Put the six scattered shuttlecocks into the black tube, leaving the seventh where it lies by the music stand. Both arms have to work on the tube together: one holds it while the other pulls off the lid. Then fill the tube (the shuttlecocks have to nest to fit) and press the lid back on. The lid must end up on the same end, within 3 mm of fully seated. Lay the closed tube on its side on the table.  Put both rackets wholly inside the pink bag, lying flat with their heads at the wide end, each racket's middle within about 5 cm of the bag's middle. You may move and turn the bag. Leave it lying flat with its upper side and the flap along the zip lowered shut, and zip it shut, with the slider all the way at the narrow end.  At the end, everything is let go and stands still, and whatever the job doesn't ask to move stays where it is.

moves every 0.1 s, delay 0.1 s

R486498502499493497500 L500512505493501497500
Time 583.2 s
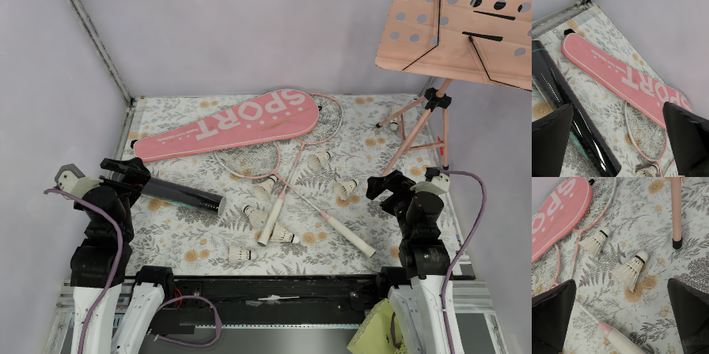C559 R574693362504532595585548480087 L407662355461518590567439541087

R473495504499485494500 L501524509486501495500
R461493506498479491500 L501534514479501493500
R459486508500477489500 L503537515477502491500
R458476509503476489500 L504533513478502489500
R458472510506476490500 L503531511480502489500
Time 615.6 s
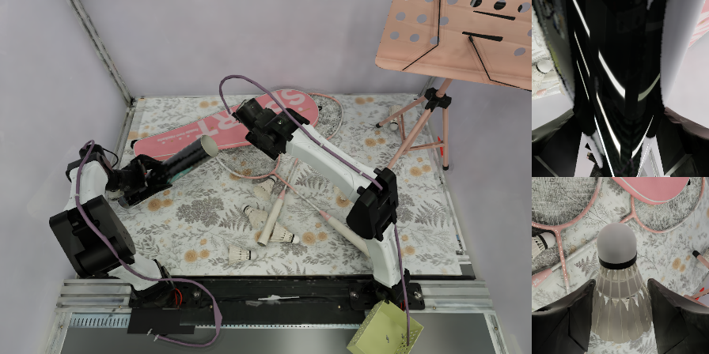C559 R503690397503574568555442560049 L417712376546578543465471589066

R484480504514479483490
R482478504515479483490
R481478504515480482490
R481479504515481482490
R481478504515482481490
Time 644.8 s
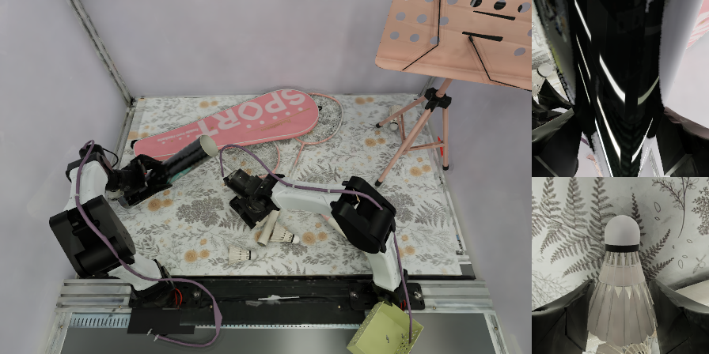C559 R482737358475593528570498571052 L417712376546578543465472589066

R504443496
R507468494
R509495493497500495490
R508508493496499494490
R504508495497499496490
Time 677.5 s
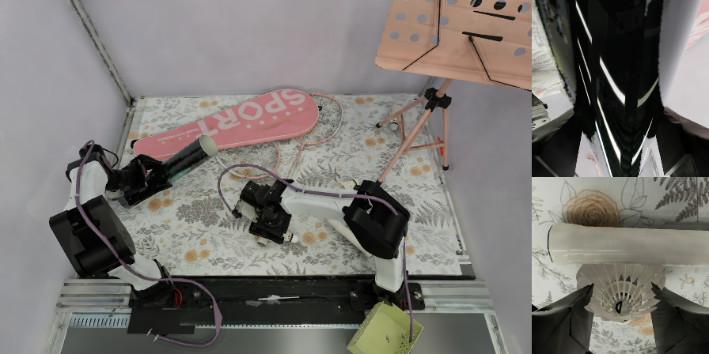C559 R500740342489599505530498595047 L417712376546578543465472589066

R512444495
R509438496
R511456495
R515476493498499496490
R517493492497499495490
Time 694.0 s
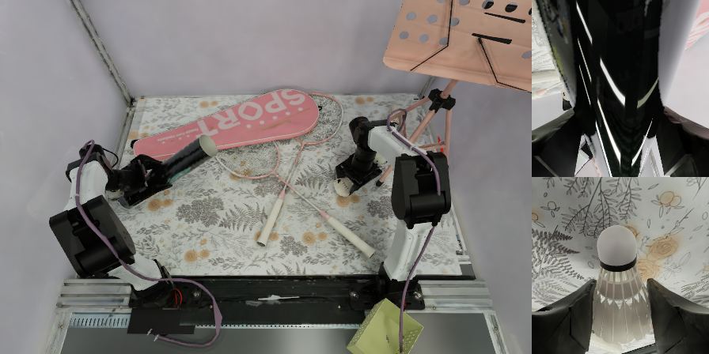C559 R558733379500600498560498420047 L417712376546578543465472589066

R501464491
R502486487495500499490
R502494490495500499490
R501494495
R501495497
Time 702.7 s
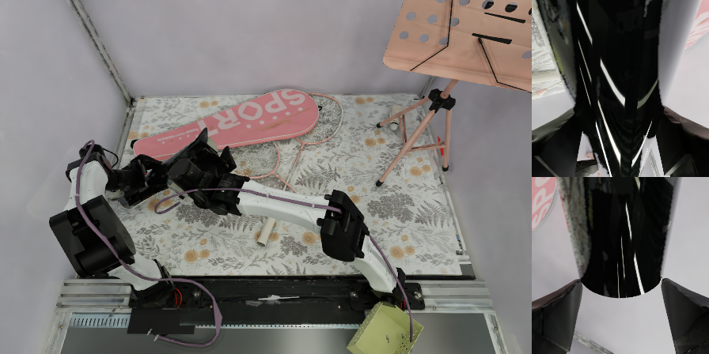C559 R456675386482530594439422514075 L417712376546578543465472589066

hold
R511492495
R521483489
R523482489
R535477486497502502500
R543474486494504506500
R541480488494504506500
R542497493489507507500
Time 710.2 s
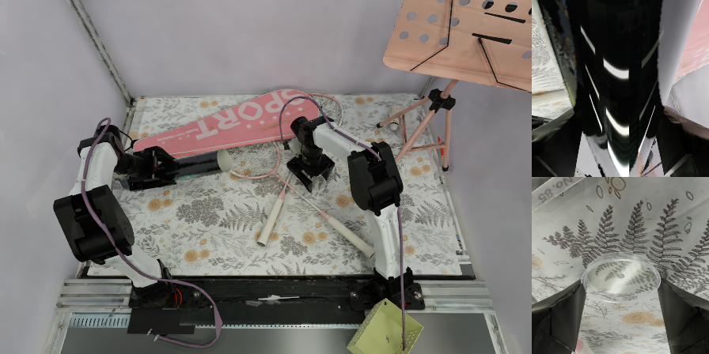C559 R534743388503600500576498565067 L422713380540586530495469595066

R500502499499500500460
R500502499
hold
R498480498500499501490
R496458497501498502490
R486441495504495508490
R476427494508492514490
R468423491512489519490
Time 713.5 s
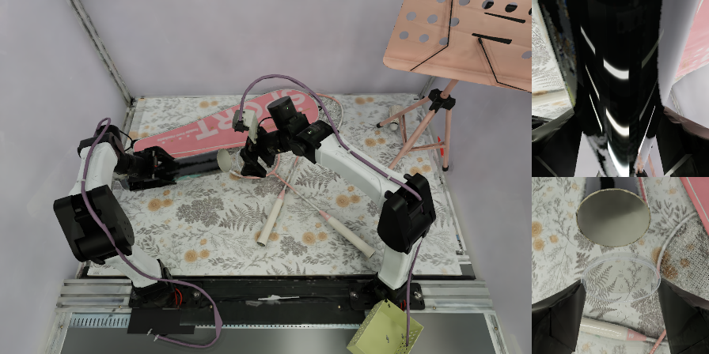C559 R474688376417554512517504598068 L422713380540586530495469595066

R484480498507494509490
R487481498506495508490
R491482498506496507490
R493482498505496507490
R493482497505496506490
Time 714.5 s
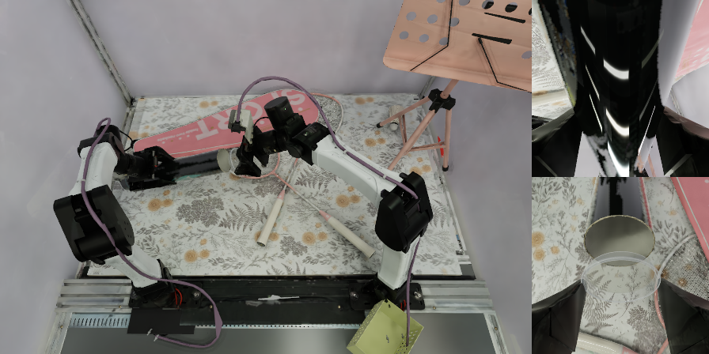C559 R469686376413548509511501599068 L422713380540586530495469595066

R501489499
R501490499
R502492499
R502496499
hold
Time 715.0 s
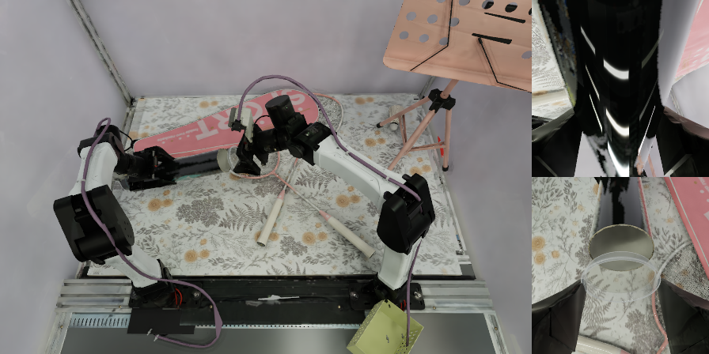C559 R469682375411545510511499599068 L422713380540586530495469595066

R501503501
R501504501
R501504500
R501504500
R501504500
R501504501
R500504500
R500504500
R496505501500500501490
R493506502500500502490
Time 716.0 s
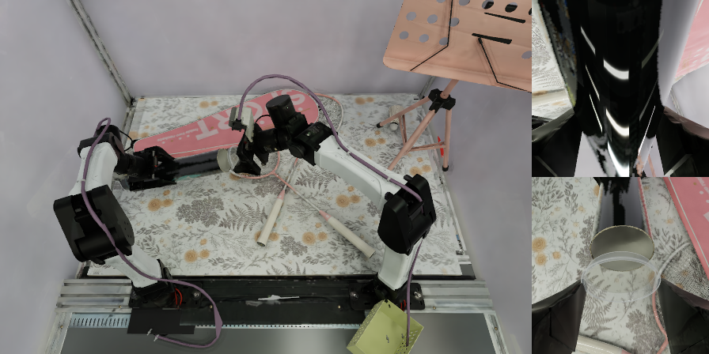C559 R469682375411545510511499599068 L422713380540586530495469595066

R490506503501500503490
R490504502501500503490
R489504502501500504490
R488505502501500504490
R487506503500500504490
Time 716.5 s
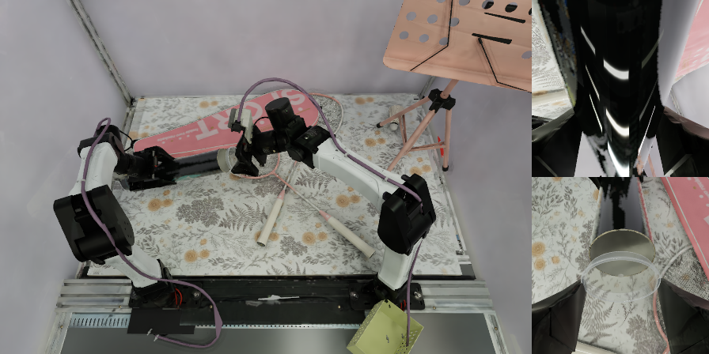C559 R467683375410542511512499599068 L422713380540586530495469595066

R487505504501499504490
R489505504501499503490
R491508503
R493510502
R494511501
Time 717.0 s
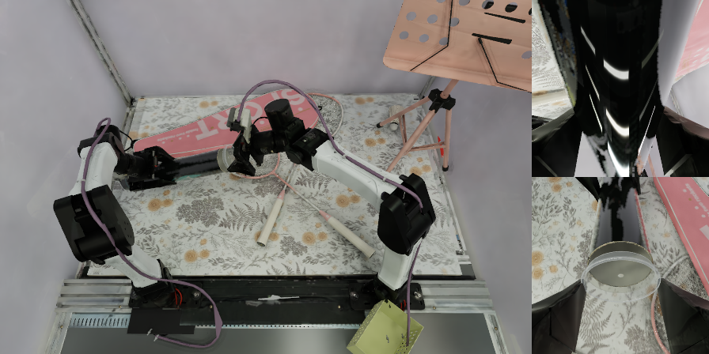C559 R465681376408538512512498599068 L422713380540586530495469595066

R494512501
R495512501
R496512501
R498508501
R499502500
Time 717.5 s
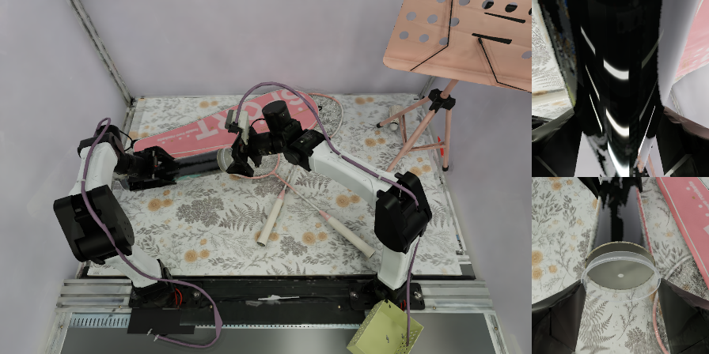C559 R464684376409539511511499599068 L422713380540586530495469595066

R499498500
R500498500
R500498500
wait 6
R499497500500501501490
R497496500500501502490
R496496500
R496498500
R497501500
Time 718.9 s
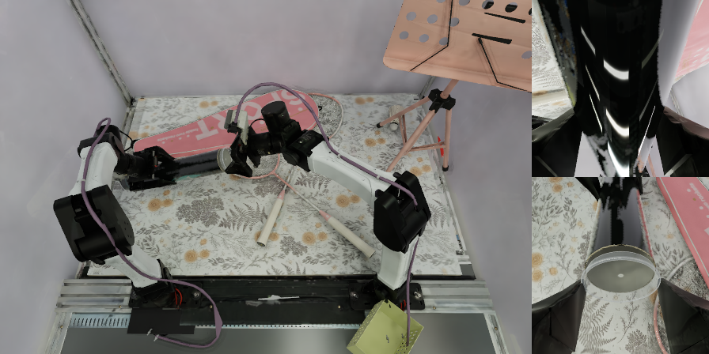C559 R463684376408538510511499599067 L422713380540586530495469595066

R499503501
R498505501
R498506501
R498507500
R497508501500501498490
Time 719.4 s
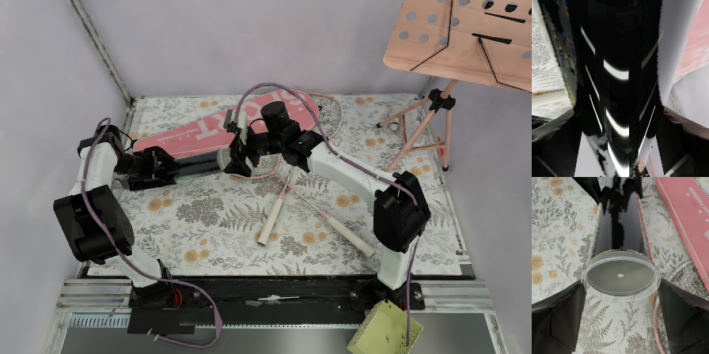C559 R462683376408537511511499599067 L422713380540586530495469595066

R497509501499501497490
R497509502499501497490
R498507503500502497490
R498506502500502497490
R498505502500502497490
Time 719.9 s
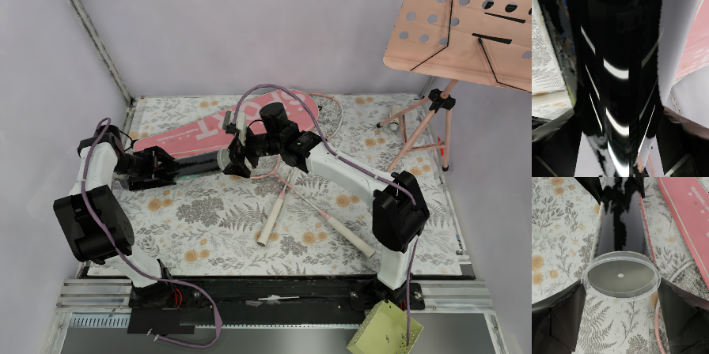C559 R462684376408537510511499599067 L422713380540587530495469595066

R498505502500502497490
R498505502
R499504502
R499503501 L502500499
L503499499
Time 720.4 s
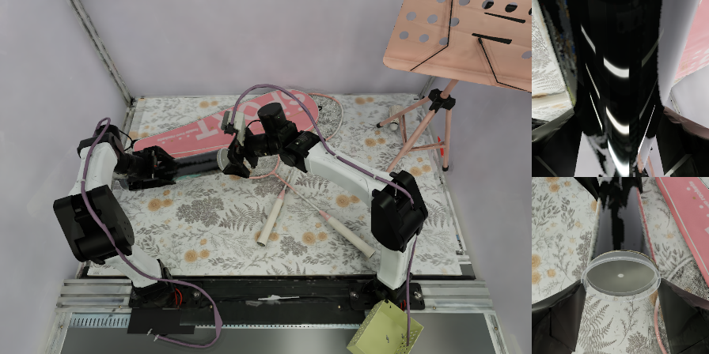C559 R462686377409539512513499599067 L421713380539587531495468595066

R498498500 L503500499
R500496499 L502500499
R500496499 L502500499
R500496499 L502500499
R500496499 L502500499
R500496499
R500496499 L502500499
R500497499
R497498500500499500490
R495500500
R495500500
R492503500500499498490
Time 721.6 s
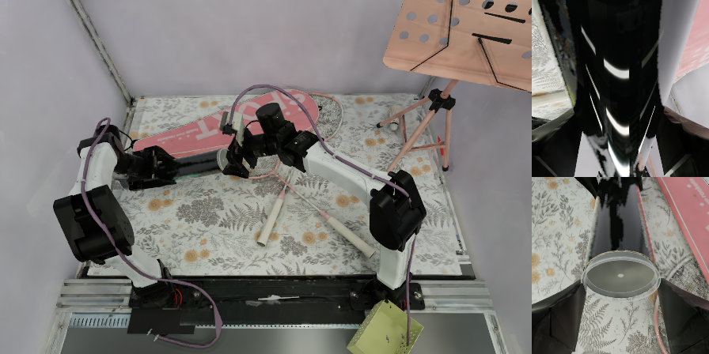C559 R461686377409540512513499599067 L422713380540586531495468595066

R489505501
R489505501499499498490
R488506500500499498490
R489507501499500497490
R488508500
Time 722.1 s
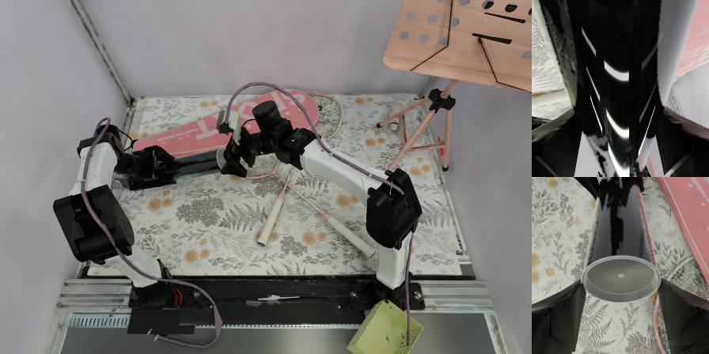C559 R460686377410542511512499599068 L422713380540586531495468595066

R489509500
R491510500
R491510500 L502500499
R491510500 L502500499
R492509499 L502500499
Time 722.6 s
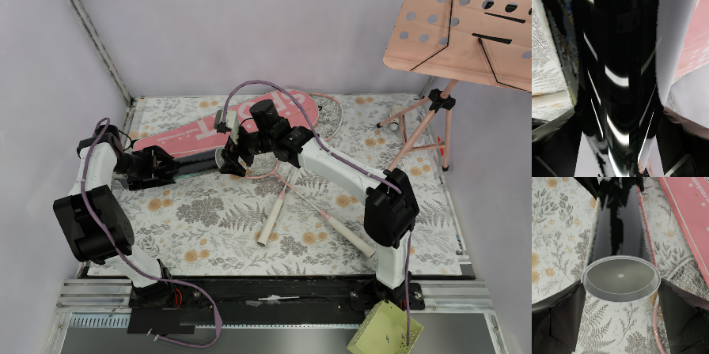C559 R459686377411543511512499599068 L421713381539586532494468595066

R492509499 L502500499
R493508499 L503499498
R493508499 L504499498
R493508499 L504499498
R493508499 L504499498
R494508499 L504499498
R493508499 L504499498
R494508499 L503499498
R494508499 L503499498
R493508499 L503499498
R493508499 L503499499
R496506499 L503499498
R499504499 L503499498
R501503498 L503499498
R504502498 L503499499
R503502498500499499520 L503499499
R503502498499500499520 L503499499
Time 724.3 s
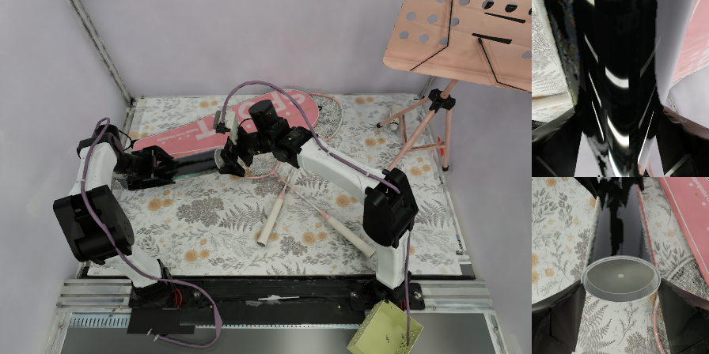C559 R459686377411544511512499599068 L420713381538587532494468595066

R503502498499500499519 L503499499
R505502500 L490503504501498503490
R507502504 L479506509503495508490
R508502505 L478507509503495509490
R507502503 L481507509502496508490
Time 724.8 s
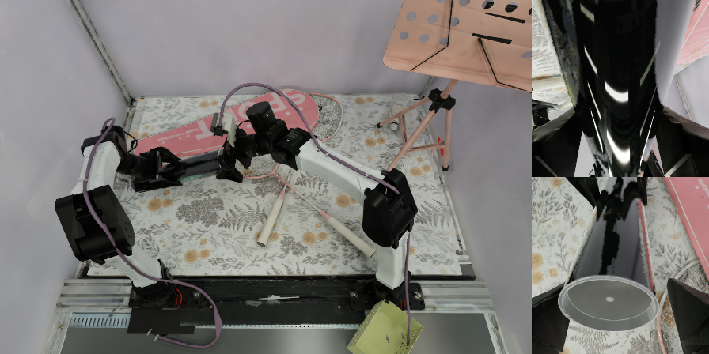C559 R457686375411544509510499600086 L426711378547584528496470595066

R520497501 L485507507502497508490
R533491500499502498500 L490505505501498506490
R546485497498502498500 L493504503500498504490
R538478494 L497502501
R538480489498502497500
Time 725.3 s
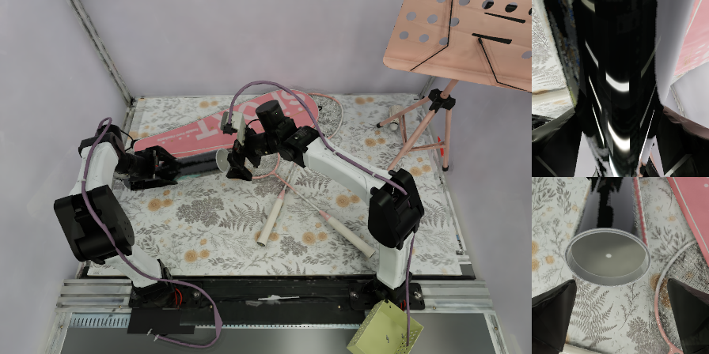C559 R468686378413548512515501599086 L422713380541586531497468595066

R539491487495504493500
R541503486492506489500
R547511488490509486500 L494501496498505503490
R550515488490511484500 L486503492497511507490
R543514488491510485500 L484503491496512508490
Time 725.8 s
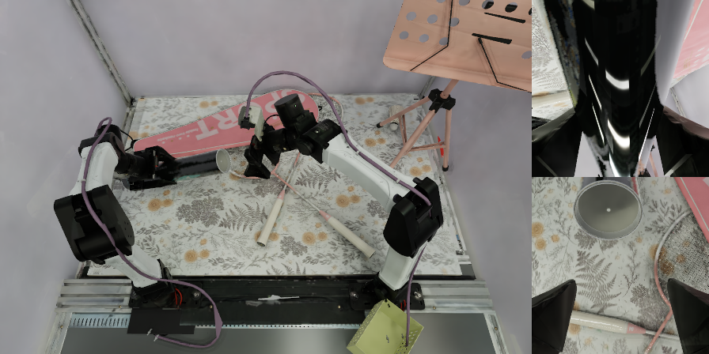C559 R479685375418555514520505598086 L422713380539587530498469595066

R544517486491510484495 L481503489496516510490
R545518484492510483495 L481504485495518511490
R542518485492510484500 L484503485495518510490
R544519483492510483495 L482504483494519510490
R544520482492510482495 L481504482494520511490
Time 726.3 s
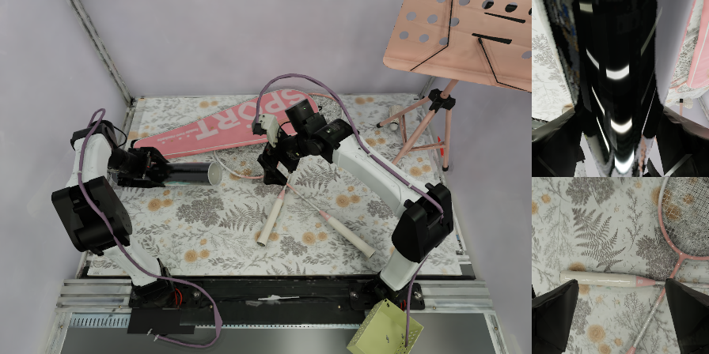C559 R493692372431571516532510594082 L414714378533592522515472595066

R541520482493510483500 L482503483494518510490
R543521481492510483494 L481503482494519510490
R544522480492511482494 L480503481494519511490
R541519481493510484500 L481503483494518510490
R542520480492511482494 L480503483493519511490
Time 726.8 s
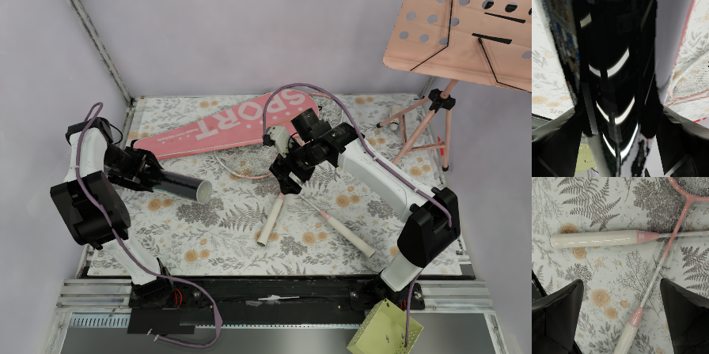C559 R506700367448584515543511590073 L407716375524596513536479591066

R544521479492511482494 L478503483493520511490
R541519481493511483500 L480503484493518510490
R544521479492512482494 L479503482493518511490
R544520479492512482495 L478502482493519511490
R541518480493511483500 L479501484493518510490
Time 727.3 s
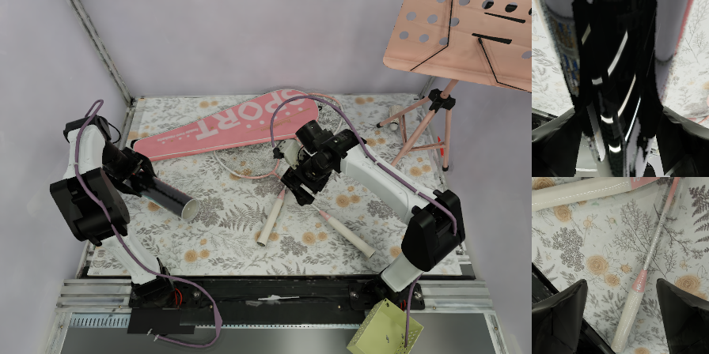C559 R519709361466593512553508585064 L400718371513599505554489583066

R543519479492512482494 L477501484493519511490
R544520478492512481494 L476502484493519512490
R541518479493511483500 L478502484493518511490
R543519478493511482494 L476502484493518511490
R544518478493511481495 L475503484493519512490
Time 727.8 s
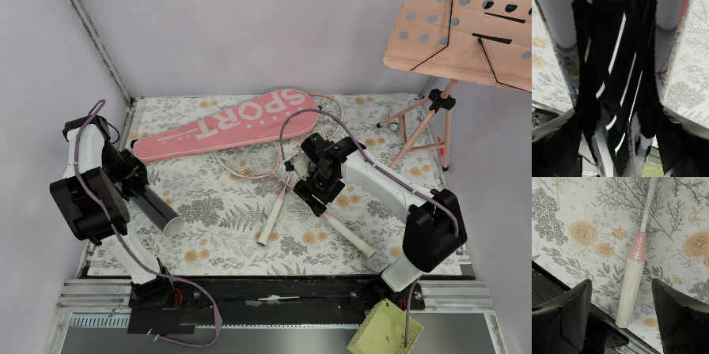C559 R533719354487599505563504577056 L392718367501600498571501571066

R541516479493511482500 L476504485493518511490
R531509484495508487500 L473506483493520512490
R521503489497506491500 L469507482493523513490
R514500492498504494500 L464509481494526514490
R511499492498503495500 L461509481495528514490
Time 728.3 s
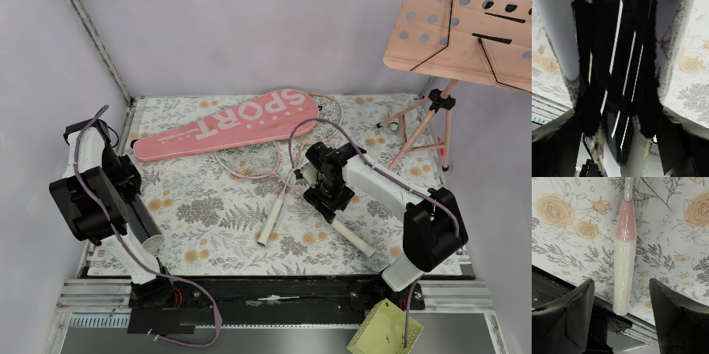C559 R541723351499600502568500573052 L384723362489599492583514553066

R511500492498503495500 L458509484498530512490
R511499492498503496500 L456509486500531511490
R509500492498503496500 L454512489501532509490
R507499494499502498500 L454514490501533507490
R503498497 L459518494502531506490
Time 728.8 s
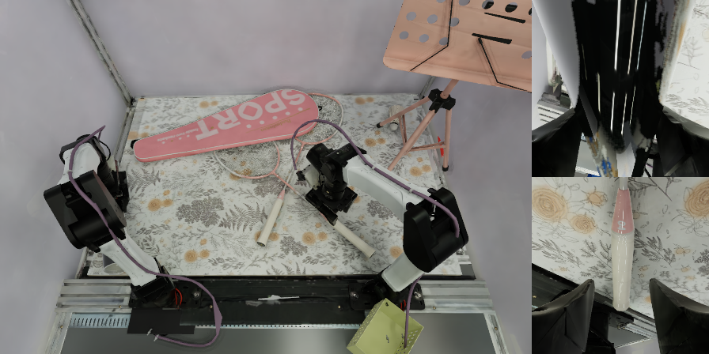C559 R544723350502600500570498572052 L372730355481598495594520528066

R501498499 L464520497502529505490
L477520502503522504490
L485518507503515504490
L493512507502510503490
L498508505500507501490
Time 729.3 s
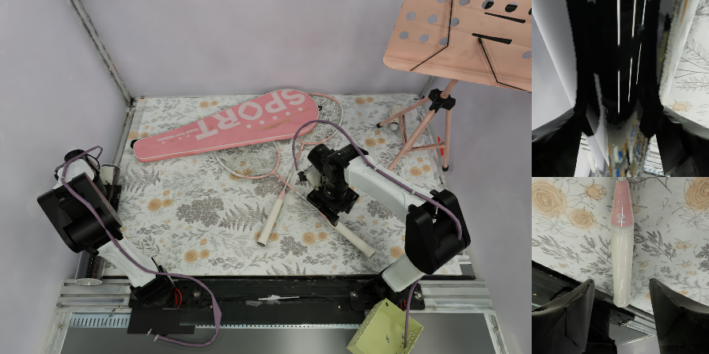C559 R544722349503600500570498571052 L362737353476597501597524507066

L500505503500506500490
L501505503500505500490
L502506502500504500515
L502506502500504499515
L502506502500504499515
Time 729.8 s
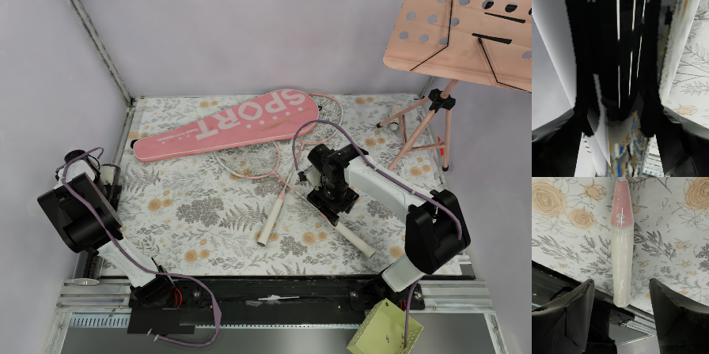C559 R545722349503600500570498571052 L362738354475597502597525504072

L501502501
hold
hold
L501500498
L505486498
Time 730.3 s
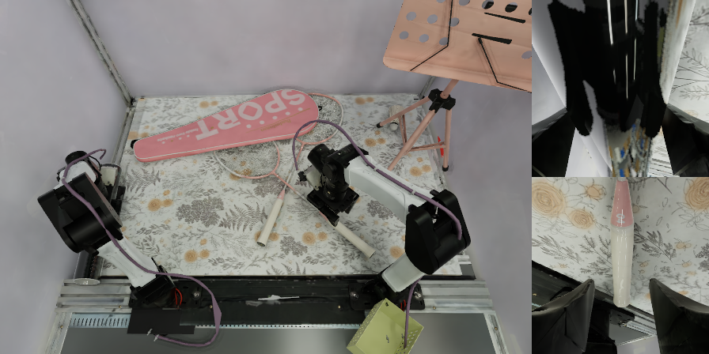C559 R545722349503600500570498571052 L362739354476597504597524501079

L509471497
L509467497
L513456501
L517449503502498501500
L517454502502497501500
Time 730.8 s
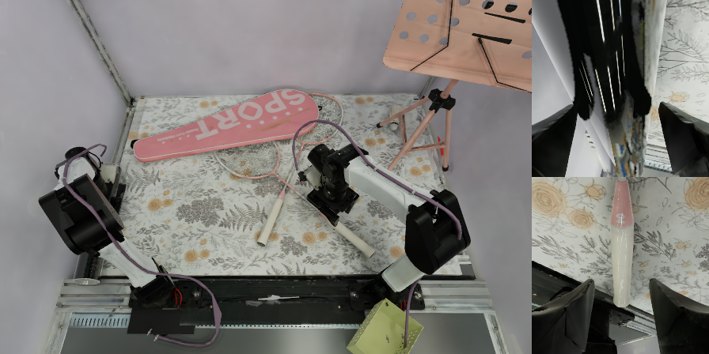C559 R545722349503600500570498571052 L365732354478597502597523499079

L526463506502497499494
L535473509502497497494
L541479512502497496495
L543481517504497496494
L542483518505495496494
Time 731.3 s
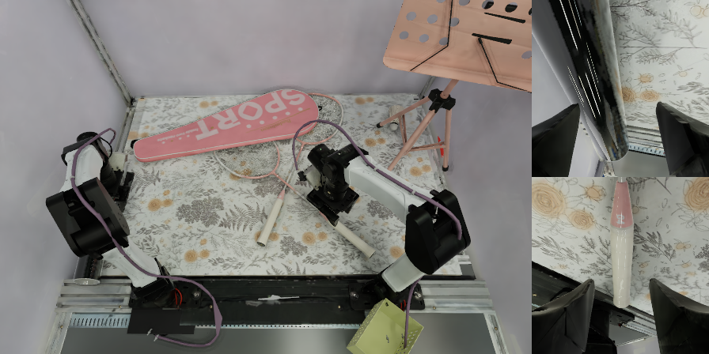C559 R544722349503600500570498571052 L377725360480598503598520496073

L542485520506495496500
L530486514505494497500
L530488515505494497494
L532489516504494497494
L538490520504495496500
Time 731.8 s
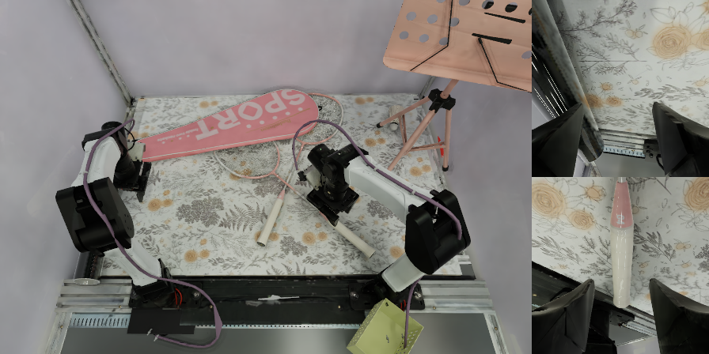C559 R544722349503600500570498571052 L389723367484598507599516498064

L531491516503496497500
L532494516503496496494
L532495515502495496494
L538494520503496495500
L531494516502496496500
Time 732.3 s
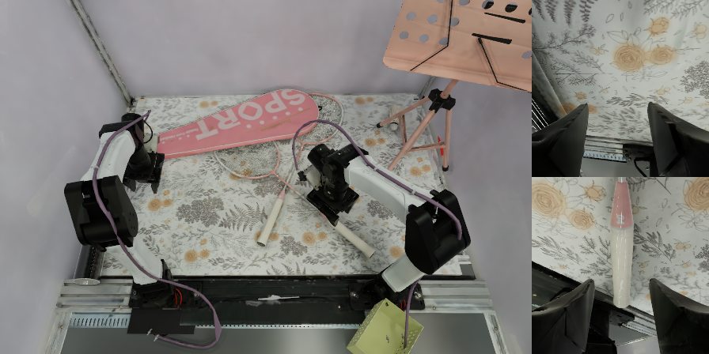C559 R544722349503600500570498571052 L401722374487599510599513497058

L532494516503496495494
L532494516502495495494
L538493521503495495500
L531494516502496496500
L533495516502496496494
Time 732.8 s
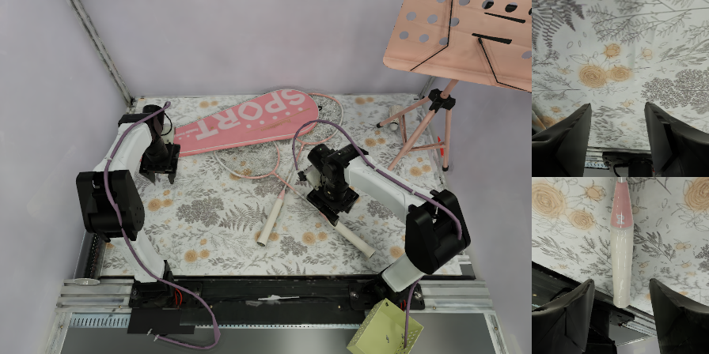C559 R544722349503600500570498571052 L416722382493599514600508496052

L533494516502496496494
L538493521503496495500
L531494516503496496500
L532494515502497495494
L532494517503496495494
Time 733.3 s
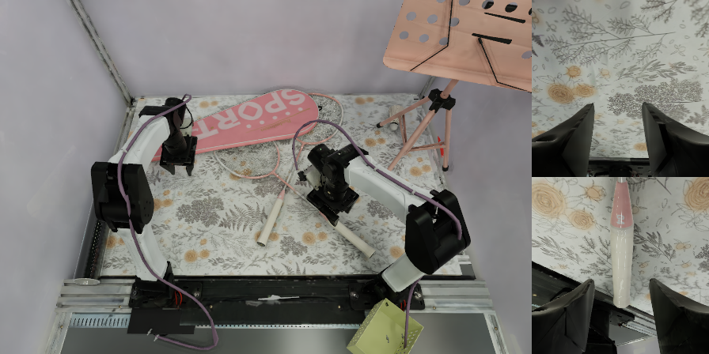C559 R544722349503600500570498571052 L427722388496599516600504496046

L538493523503496495500
L530494517503496496500
L534494516502497496494
L533494516502496495494
L539492523503496495500
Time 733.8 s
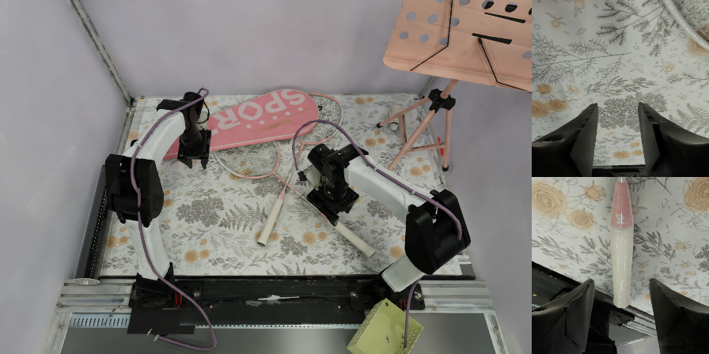C559 R544722349503600500570498571052 L439721395501598519600500496038

L529494516502496496500
L530496516502497496488
L529496519501497496488
L531496526502497495491
L525497522502497496500
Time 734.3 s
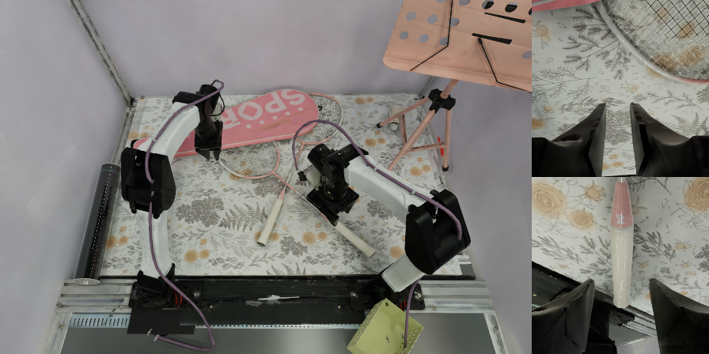C559 R544722349503600500570498571052 L452721406505597523600495496024

L517500516500497497476
L509499515499497498476
L506498518500497499486
L504500515
L503500510
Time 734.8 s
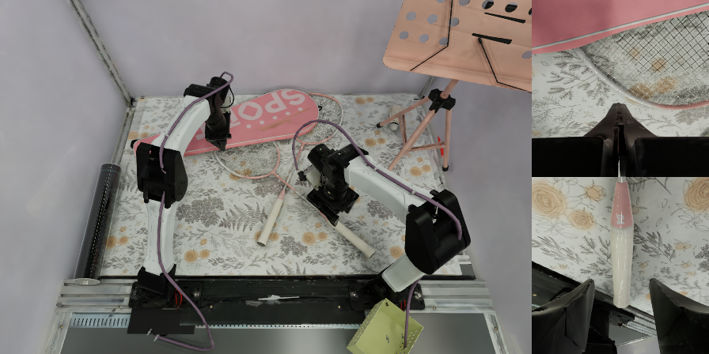C559 R544722349503600500570498571052 L457723413507597524600493496000

L502498508
L502496508
L501496506
L501497506
L501498506
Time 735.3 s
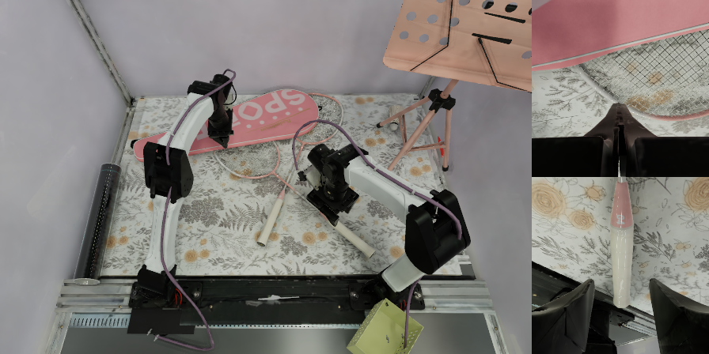C559 R544722349503600500570498571052 L459725417507597523600494496000

L500497504
L500496501
L499495498
L499494499
L499494500
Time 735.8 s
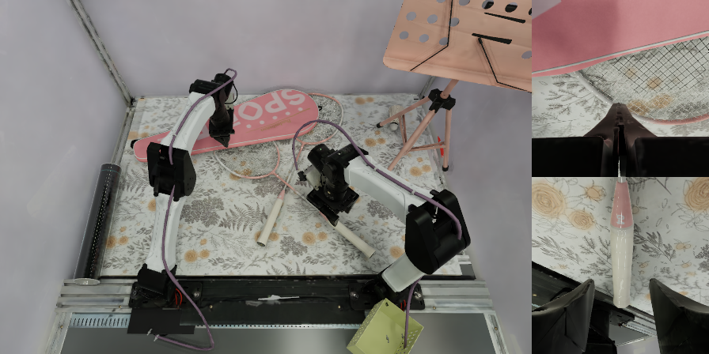C559 R544722349503600500570498571052 L459726418507597523600494496000

L499494500
L499494500
L499496500
L499497500
L499498500
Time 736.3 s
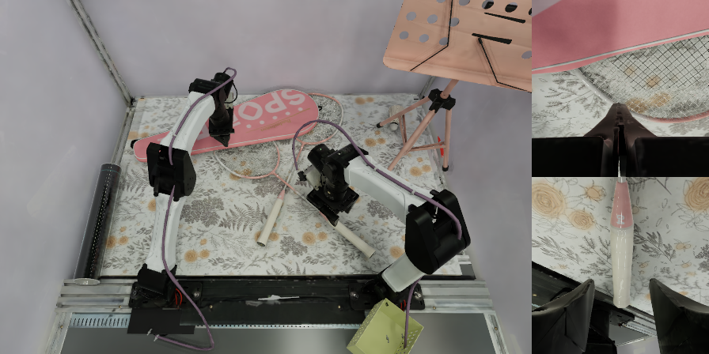C559 R544722349503600500570498571052 L459725418507597523600494497000

L499498501
L499498501
L499498501
L499498501
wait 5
R502515499 L501513501501500499500
R503530498 L502527503
R504536496 L502532503
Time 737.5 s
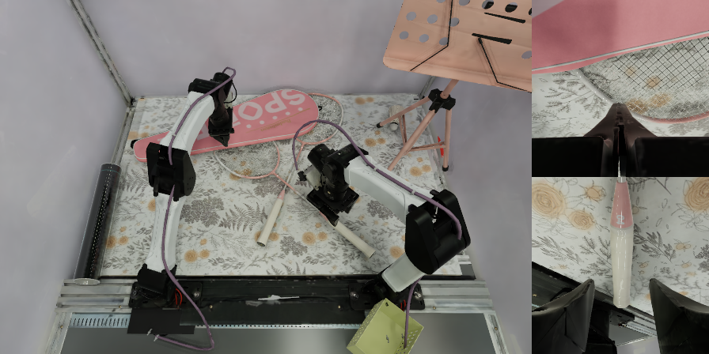C559 R545724349502600501571498571052 L458729417507598520600494498000

R504538496500500499492 L503524507504500499500
R501533500501500500492 L504516511506500498500
R500529502502500501491 L504508510506500498500
R499527501 L503501508506500498500
R500519500 L503496507505500498500
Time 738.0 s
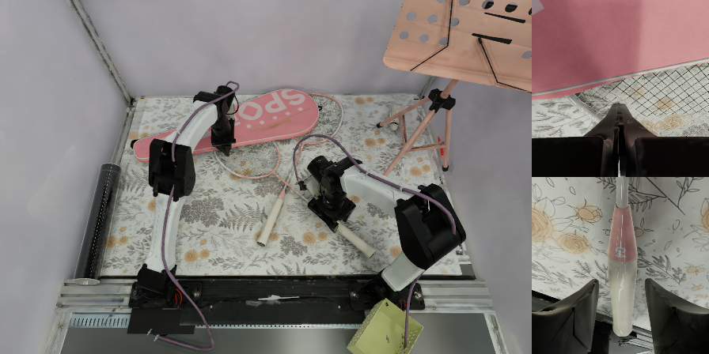C559 R545736348503600500571498571043 L459738417507598520600494498000

R500512500 L502494505504500499500
R501506499 L502492504504500499500
R502505497 L501492504504500499500
R503505496 L501492503503500499500
R503505495 L501492502
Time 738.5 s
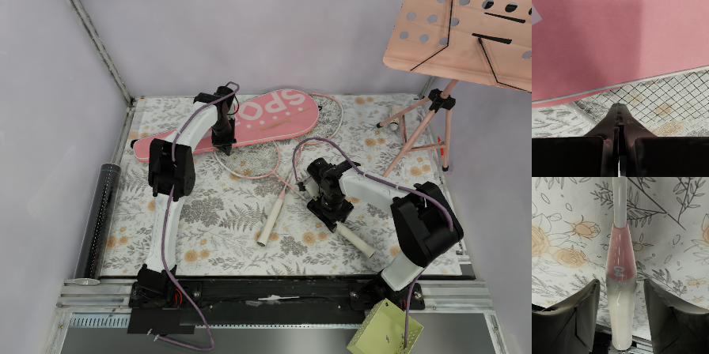C559 R545738349502600501571498570042 L459738418508597522600493498000

R503504495499499499460 L501495501
R502502497499499500460 L500498500
R501500499500499500471
R500500499500500500475
R500500499500500500475
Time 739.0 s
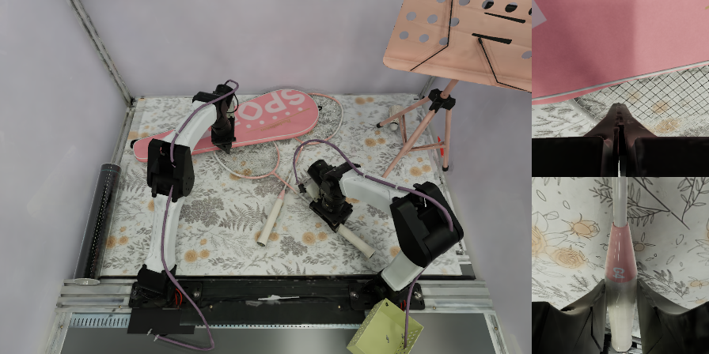C559 R546739348503600501571498571026 L459736419508597524600492498000

R500500499500500500475
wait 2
R500490499499500499490
R501481498497500497490
R498477493497497497490
R495475488497494497490
R494480483498491497490
R492482478498488498490
R492483479499487498490
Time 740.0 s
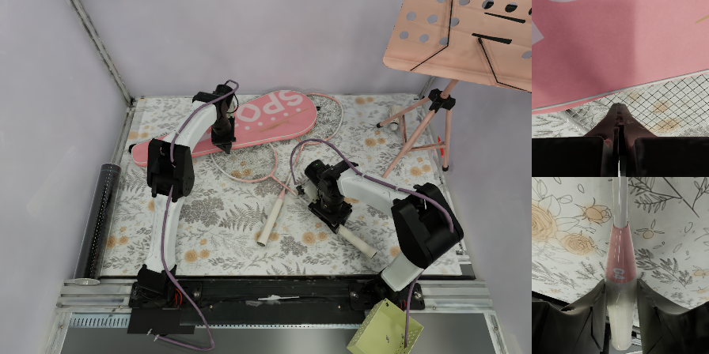C559 R545736345505600498568498573026 L459736419508597524600492498000

R493486481500488499490
R495489484500490499490
R498491490500494500490
R499492492501495500490
R499492492501495500490
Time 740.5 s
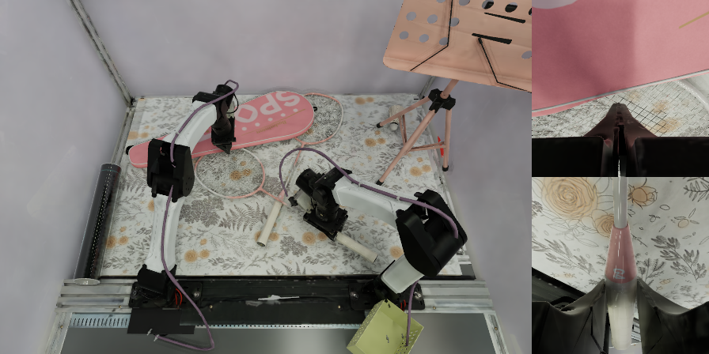C559 R542734339507600497559498581026 L459736419508597523600492498000

R498492490501493500490
R497492489501493500490
R497492490501493500490
R498493493501495500490
R499493496501497500490
